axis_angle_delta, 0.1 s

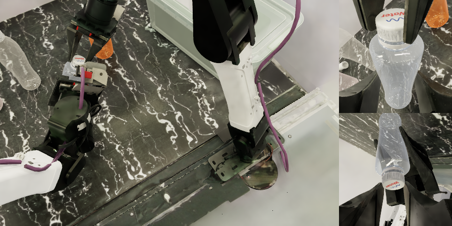R 334 -50 193, -5 54 -84, -73 -59 -34, 30. L 335 -4 119, 94 -31 -13, -33 -79 -52, 46. Camera -116 -3 705, 40 -25 -88, -53 -85 0

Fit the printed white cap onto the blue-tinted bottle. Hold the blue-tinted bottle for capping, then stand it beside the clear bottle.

right gripper: 2.3
left gripper: 3.6
